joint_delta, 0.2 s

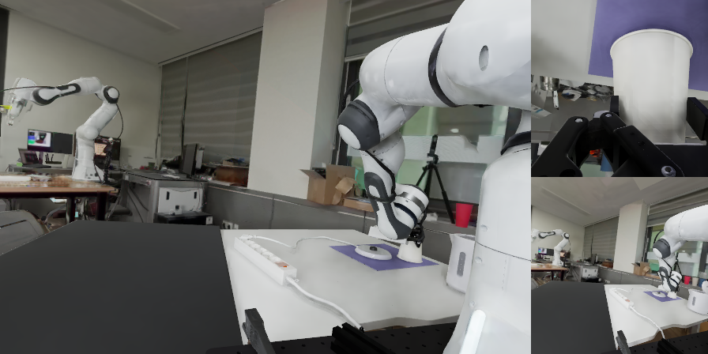R joints 1 77 -46 -85 -17 178 81, 644 -498 72, 22 -73 -65, 94 34 -5, 65. Camera -168 338 311, 96 -27 -4, -27 -96 10

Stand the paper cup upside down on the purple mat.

R501497499495499501499523
